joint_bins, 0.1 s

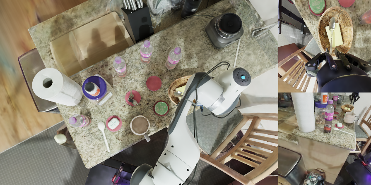R joints -4 47 -22 -51 19 94 50, 729 -188 98, -3 6 -100, 96 28 -1, 30. Camera 487 80 1079, 16 5 -99, 28 -96 0

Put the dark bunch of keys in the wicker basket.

133 123 128 120 127 129 123 89
